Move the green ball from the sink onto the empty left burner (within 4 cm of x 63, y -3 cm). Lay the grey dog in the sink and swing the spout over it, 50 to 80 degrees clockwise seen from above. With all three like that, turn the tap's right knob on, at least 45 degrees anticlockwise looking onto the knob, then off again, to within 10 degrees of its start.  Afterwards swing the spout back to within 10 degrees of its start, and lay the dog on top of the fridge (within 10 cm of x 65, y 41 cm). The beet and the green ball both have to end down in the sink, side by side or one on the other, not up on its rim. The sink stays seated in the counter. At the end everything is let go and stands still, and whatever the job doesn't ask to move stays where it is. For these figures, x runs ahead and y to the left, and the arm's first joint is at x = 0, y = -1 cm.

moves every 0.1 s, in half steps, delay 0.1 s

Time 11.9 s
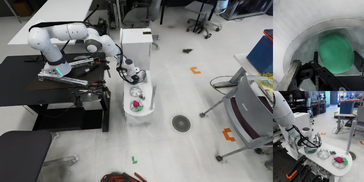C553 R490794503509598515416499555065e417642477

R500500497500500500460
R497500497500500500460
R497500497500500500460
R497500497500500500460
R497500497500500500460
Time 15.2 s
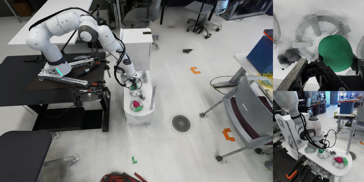C553 R495768461516599503477500597049e421615466

R520516488503520497490
R520522498504516498490
R520526501503514497490
R520526501503512497490
R521524500503512497490
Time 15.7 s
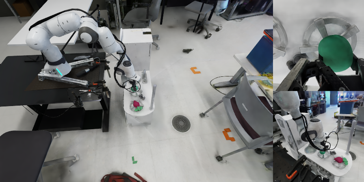C553 R495771458516599502484500599049e421617465

R521522500503512497490
R523518501503510497490
R523512504503508497490
R522506505503506497490
R520502507503506497490
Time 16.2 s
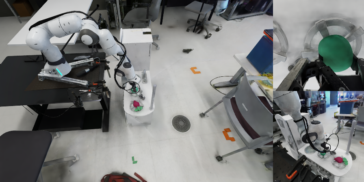C553 R496774457516599502488500599049e421620465

R518502507503506497490
R518502507503504497524
R513502509501502498524
R508502509500500500524
R503502508500498500517
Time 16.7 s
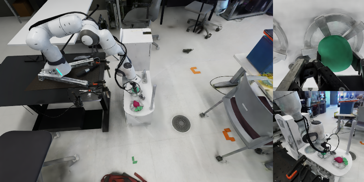C553 R498774458518598502491499600065e421621466

R500502503500498500508
hold
R497500495
R498498496
hold
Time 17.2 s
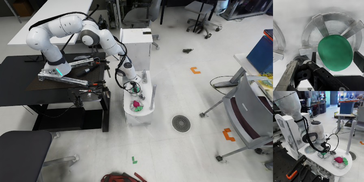C553 R498775458518598502490500600073e421622467

hold
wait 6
R497470500
R496442499
R505424485502512501494
R511416472502524501494
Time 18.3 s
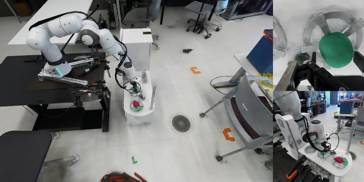C553 R500771458519598502491500600071e421620467

R518428457500536503500
R523444451497544503500
R527466450497548503500
R535480453496550502500
R541492456497548500500
